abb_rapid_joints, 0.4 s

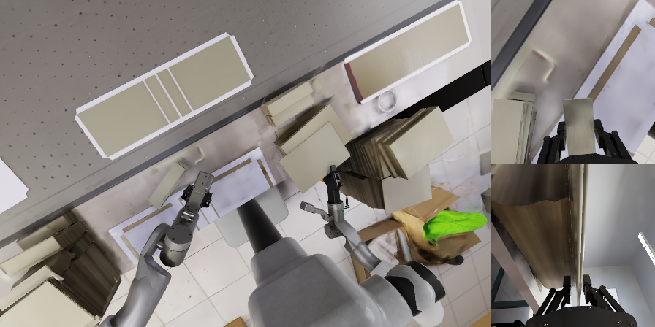R joints -68 17 -6 -107 -58 21 -58, 177 -340 69, 95 -30 0, 0 0 100, 16. L joints -99 51 119 -117 -108 46 15, 345 111 83, 12 -32 -94, -77 -63 12, 37. Camera 522 8 810, -23 -9 -97, -44 -88 19
T_ROB_R: MoveAbsJ [-67.6,16.9,-5.8,-107.1,-58.2,21.2,-57.6], vmax, fine, tool0;
T_ROB_R: g_MoveTo 15.8;
T_ROB_L: MoveAbsJ [-98.5,51.2,119.0,-116.8,-108.2,45.7,15.1], vmax, fine, tool0;
T_ROB_L: g_MoveTo 37.4;

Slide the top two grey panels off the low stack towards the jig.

T_ROB_R: MoveAbsJ [-69.6,23.0,-3.1,-105.6,-57.9,14.9,-58.9], vmax, fine, tool0;
T_ROB_R: g_MoveTo 17.0;
T_ROB_L: MoveAbsJ [-92.7,48.8,119.1,-122.4,-122.1,33.5,32.8], vmax, fine, tool0;
T_ROB_L: g_MoveTo 32.6;
